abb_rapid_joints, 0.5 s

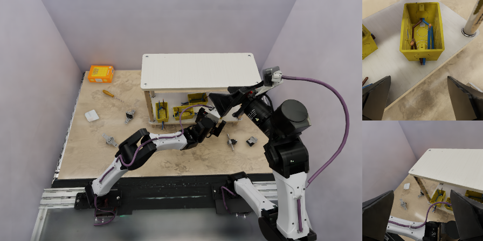R joints 10 46 88 -37 -22 22, 196 -190 514, 84 54 6, 52 -78 -35, 86. L joints -65 137 97 21 -26 -6, 341 -250 92, 76 -59 -29, -62 -79 -3, 86. Camera -166 -26 983, 50 -6 -87, -7 -100 3
T_ROB_R: MoveAbsJ [10.0,46.5,88.4,-37.4,-22.3,22.0], vmax, fine, tool0;
T_ROB_R: g_MoveTo 86.0;
T_ROB_L: MoveAbsJ [-64.6,137.0,97.5,21.4,-25.7,-6.1], vmax, fine, tool0;
T_ROB_L: g_MoveTo 86.0;

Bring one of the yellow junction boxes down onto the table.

T_ROB_L: MoveAbsJ [-64.1,137.3,99.6,22.7,-25.5,-5.8], vmax, fine, tool0;
